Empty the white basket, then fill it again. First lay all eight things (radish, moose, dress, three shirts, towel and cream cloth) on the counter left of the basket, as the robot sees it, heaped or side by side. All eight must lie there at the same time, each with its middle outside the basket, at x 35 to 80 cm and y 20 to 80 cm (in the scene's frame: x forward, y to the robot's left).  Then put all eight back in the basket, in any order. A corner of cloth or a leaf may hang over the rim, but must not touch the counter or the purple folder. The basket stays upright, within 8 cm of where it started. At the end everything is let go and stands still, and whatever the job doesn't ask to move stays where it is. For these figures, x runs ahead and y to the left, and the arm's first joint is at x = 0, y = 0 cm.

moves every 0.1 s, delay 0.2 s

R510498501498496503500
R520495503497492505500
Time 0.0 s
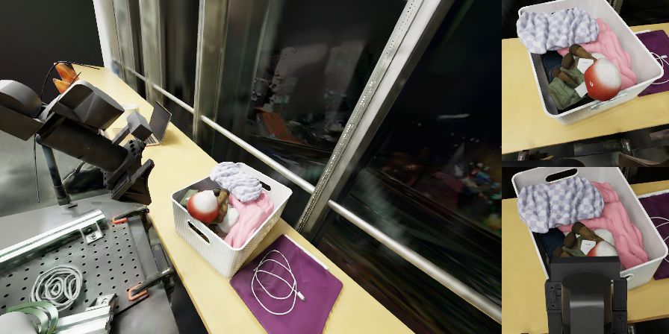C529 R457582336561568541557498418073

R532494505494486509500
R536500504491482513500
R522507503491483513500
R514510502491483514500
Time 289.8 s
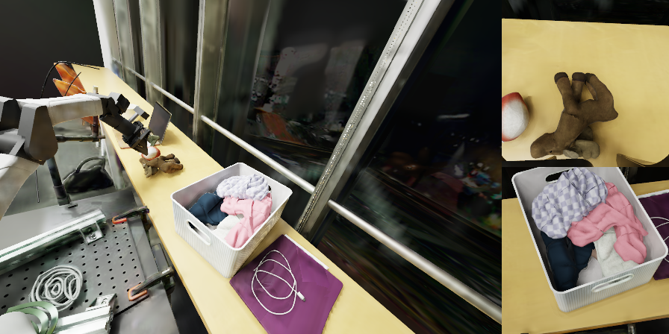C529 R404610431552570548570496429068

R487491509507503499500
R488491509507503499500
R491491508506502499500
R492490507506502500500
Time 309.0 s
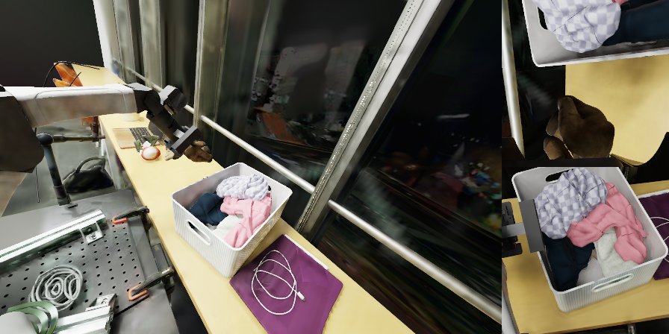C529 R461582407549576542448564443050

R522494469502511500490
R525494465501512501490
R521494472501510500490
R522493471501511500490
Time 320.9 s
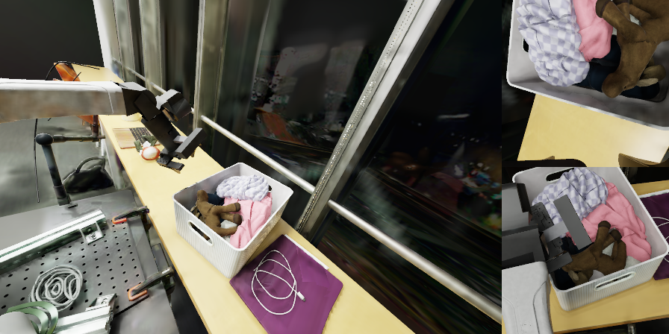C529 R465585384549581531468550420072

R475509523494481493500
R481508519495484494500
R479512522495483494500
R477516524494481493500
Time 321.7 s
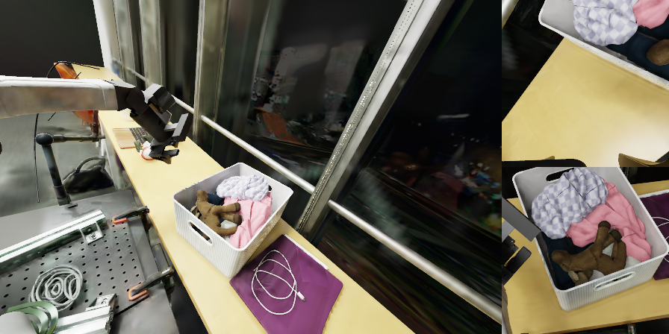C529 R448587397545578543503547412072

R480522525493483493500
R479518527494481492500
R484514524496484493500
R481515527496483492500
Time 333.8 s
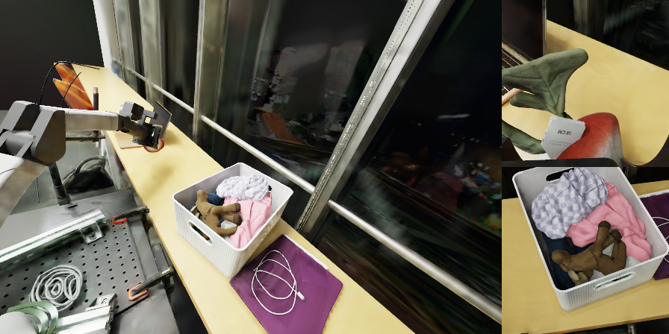C529 R404611451513556582599500484053

R500510498
R500510499
R500508500
R500505501
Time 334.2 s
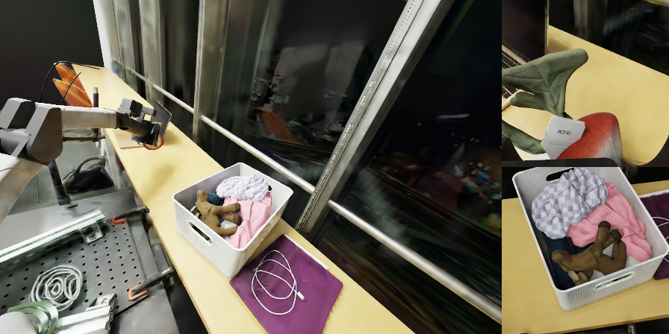C529 R404609451513555582599500484053

R500505501
R500505501
R500505501
R500505501
R500505501
R509495492500503501490
R519486483501506502490
R530470470502511503490
R542444464507515503490
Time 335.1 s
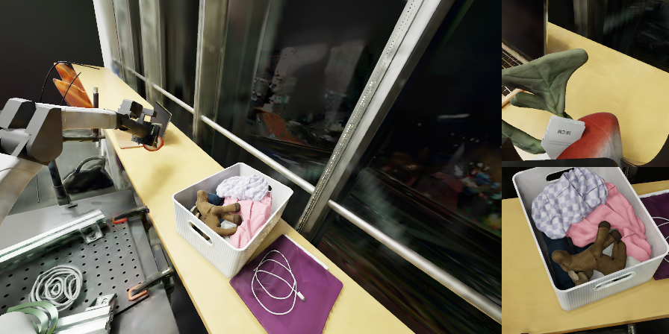C529 R404612449513557581599500483053

R538436476510513502490
R541428475512514502490
R539435470511514502490
R536451465507514503490
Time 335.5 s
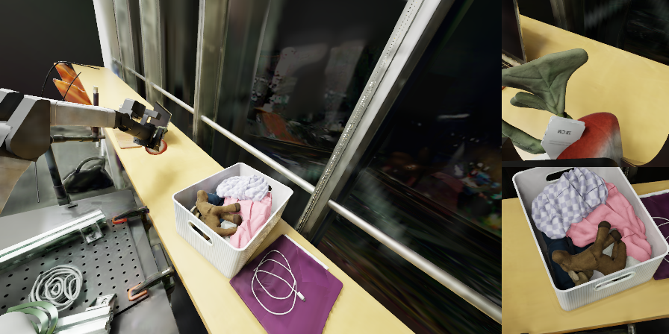C529 R413605439521558579596503472053

R537458466506514503490
R536462469505513503490
R525471476504510502490
R525474475503509502490
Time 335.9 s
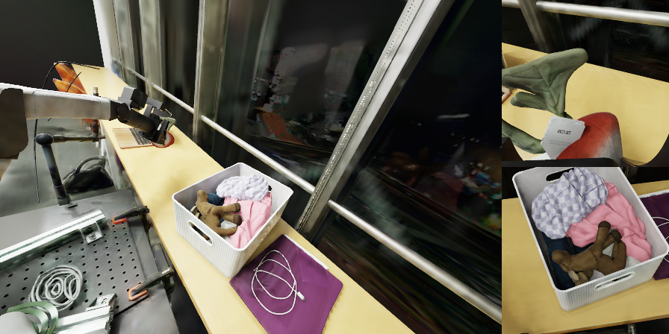C529 R424592431530553579591507460053

R526474473504509503490
R532472469504510503490
R528472473504509502490
R529471474505507502490
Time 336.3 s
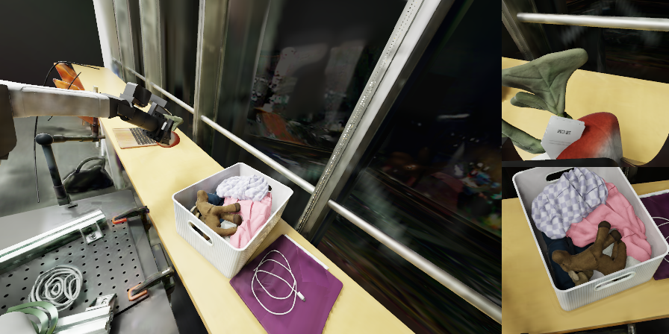C529 R432588424536553577587510452052

R527473474504506502490
R531475471504505502490
R525478475503504502490
R525479475503503502490
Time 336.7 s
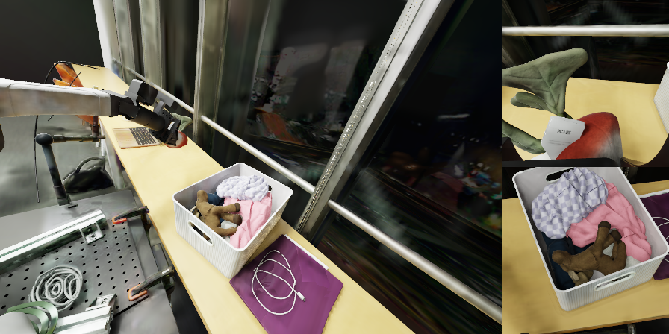C529 R443583417543551574582512444052

R524480476503501502490
R528479474504501502490
R524479477504501501490
R526478477504501500490
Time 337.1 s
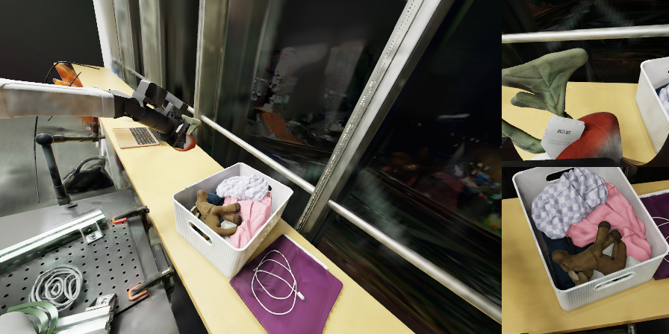C529 R453582411546552572579514440052

R525479478504500500490
R529479477504499500490
R524479481504499499490
R527478481504500499490
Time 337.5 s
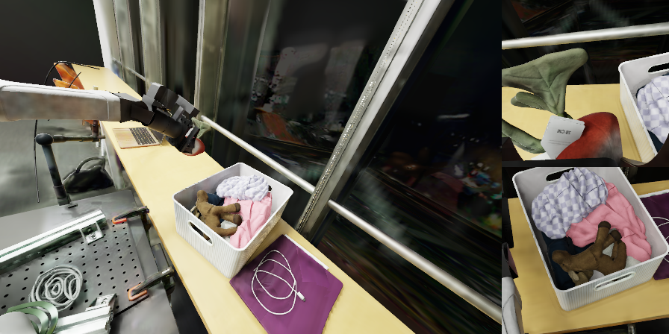C529 R463581404548552571575517436052

R527478483504499499490
R532478482504499499490
R528483486504499499490
R530492485502500500490
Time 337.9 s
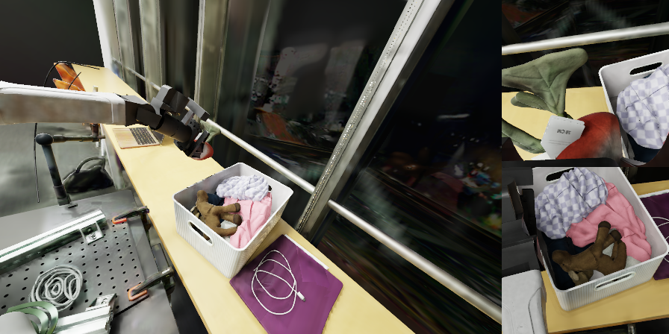C529 R473579397550551570573519434052

R530498486501499501490
R534498484501499501490
R528496486
R529493484502500500490
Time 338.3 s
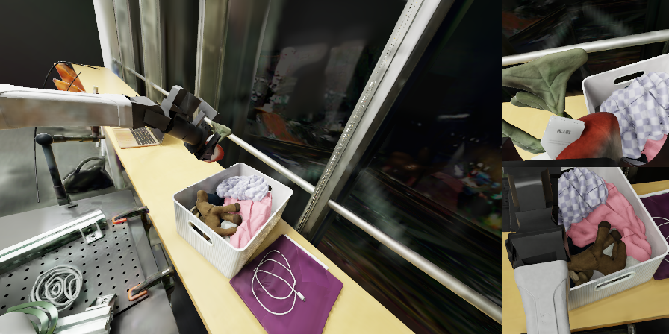C529 R483577391552550570571521432052

R529492485502499500490
R534491484503499501490
R529494485
R529496482501500501490
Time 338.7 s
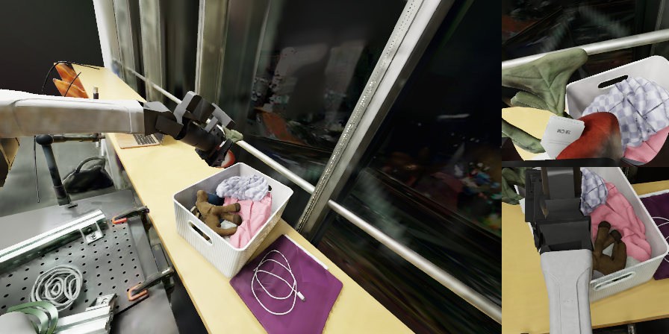C529 R494577386554549569568523431052

R528497483501500501490
R533496483502500501490
R527496485
R528498482502500500490
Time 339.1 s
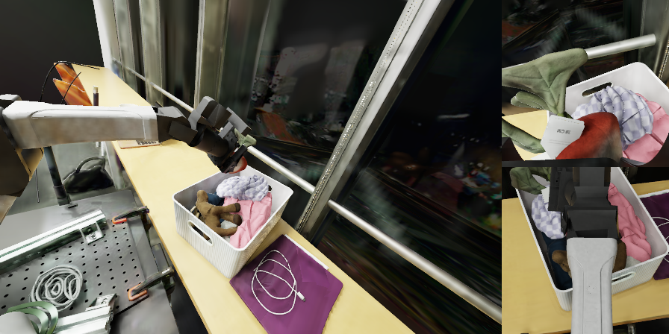C529 R505576380556548568566524429052

R528499482503500500490
R534498481505500498490
R527497485505499498490
R528504484505500498490
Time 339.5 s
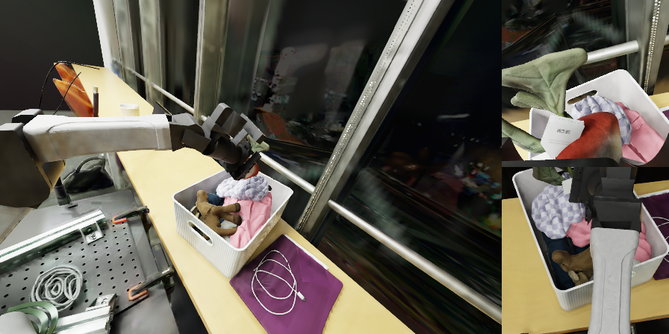C529 R515576374558547567563526427052

R529507487505500497490
R525503493505499496490
R524509495504499497490
R521513495503498497490
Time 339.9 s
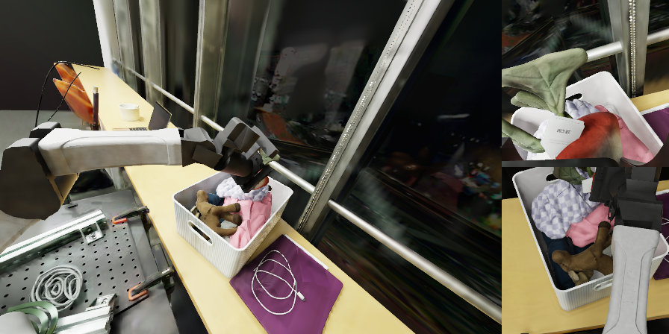C529 R523581368559546566561529426052

R515505498503498496490
R512508499501498497490
R510511500500498498490
R509517500
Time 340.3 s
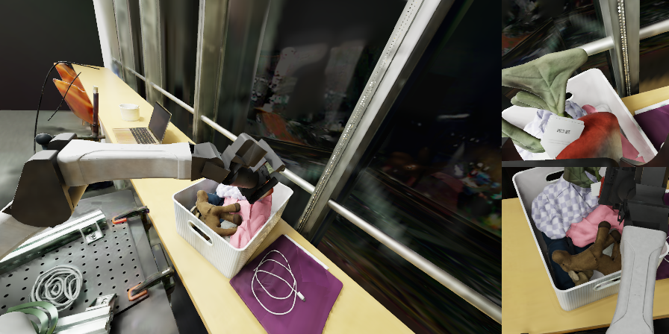C529 R528587366559546566560530425052

R508517500
R507515499499498499490
R507512499
R507511499
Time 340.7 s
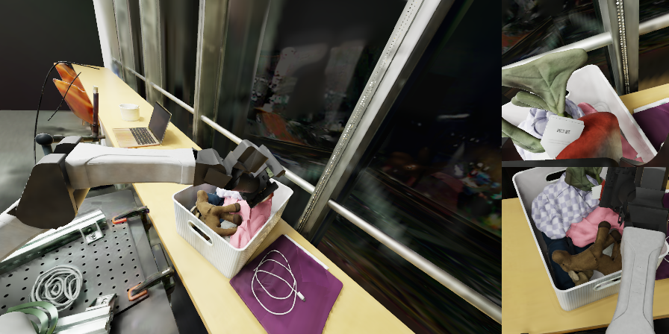C529 R529592366559548566560530425052

R507510499500498499490
R506511498
R506513498
R506514498
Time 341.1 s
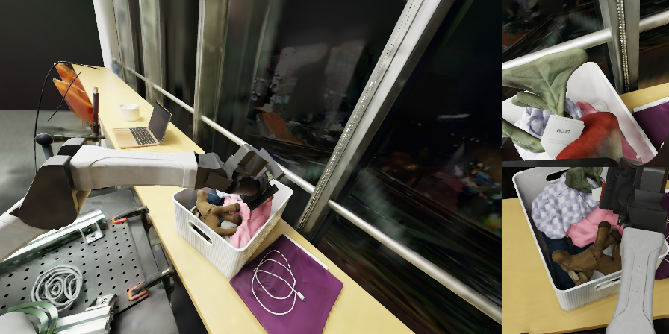C529 R530594366558548566560529425052

R505514497
R505513497
R504513497
R504511497
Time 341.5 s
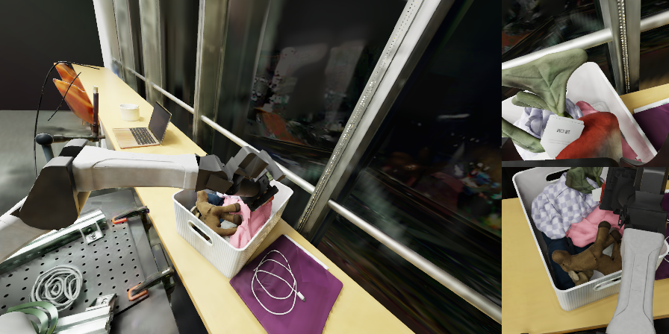C529 R530595367558547566561529426052

R504511497
R504511497
R503511497
R502509497
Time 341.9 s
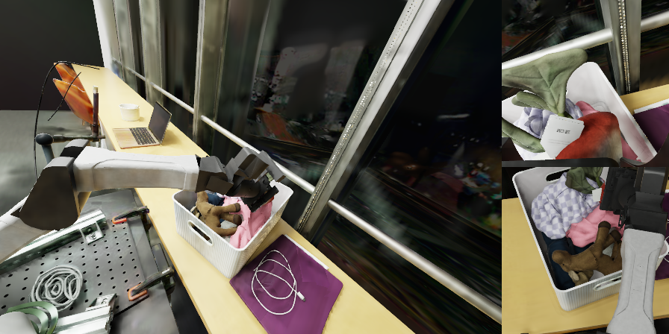C529 R531595367558547567561529426052

R501507497
R501506497
R500505497
R500504498
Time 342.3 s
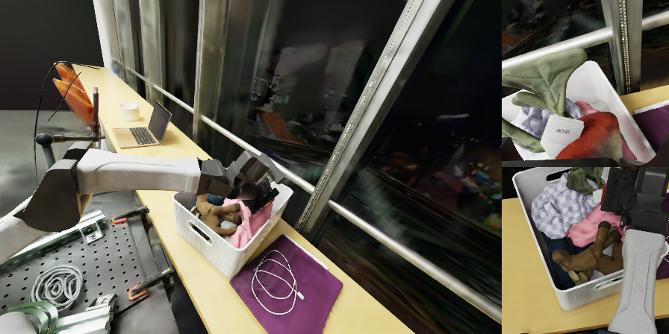C529 R531597367558546567562529427052

R500503498
R500503498
R499502498
R499502498
R499502499
R499502499
R499502499
R499502499
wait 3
R499501499499500501523
R499501499499500501523
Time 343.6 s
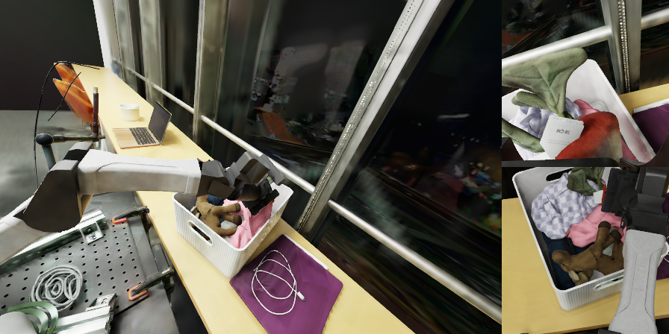C529 R531598366557547567562529427052

R499500500499500501522
R501495502
R502486505502499496500
R503482506503499495500
